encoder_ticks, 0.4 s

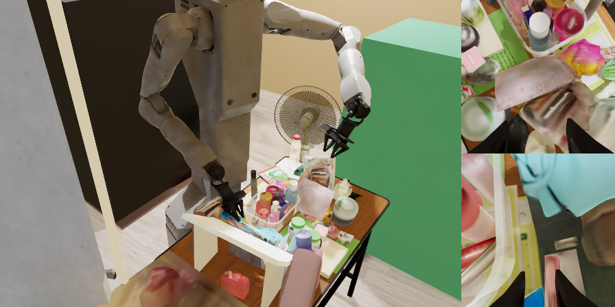R joints 33 -7 11 102 -4 -26 0, 333 -134 55, 65 18 -73, 19 -98 -7, 25. L joints 30 71 -59 -109 12 11 60, 410 256 283, -10 -49 -86, -98 20 0, 49. Torso joints -151. Base. Camera 1284 -785 1165, -70 44 -57, 54 84 0
2424,1964,2171,3210,1998,1755,2044,25,2391,2861,1375,806,2179,2171,2727,49,-151,0,0,2048

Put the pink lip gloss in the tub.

2415,1959,2171,3193,1995,1756,2046,26,2391,2861,1375,806,2179,2171,2727,48,-151,0,0,2048
